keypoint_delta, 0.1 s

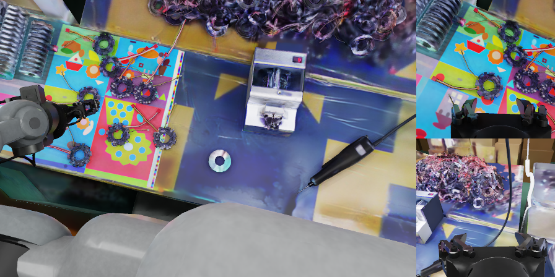R 505 864 75, -9 57 82, 99 0 11, 89. L -316 1067 284, 13 91 40, 97 -20 14, 72. Camera 1133, 0 98 18, 100 0 0

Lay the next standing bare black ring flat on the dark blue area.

L466505503501492515489488525
